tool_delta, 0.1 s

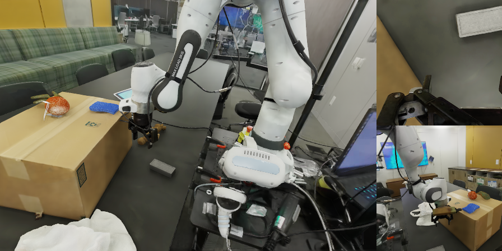R -130 512 647, 1 100 0, 83 -1 -56, 84. Camera 685, 7 52 85, 99 -14 0

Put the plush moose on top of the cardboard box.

R575466493500499489501
